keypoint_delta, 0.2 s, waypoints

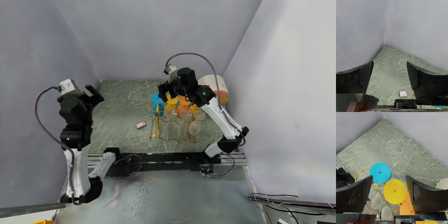R 9 565 482, -66 45 60, 68 0 74, 87. L -369 512 403, -40 6 92, 89 -21 40, 87. Camera 961, 3 85 52, 100 -4 0

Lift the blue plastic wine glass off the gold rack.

R483496494497508475479504490
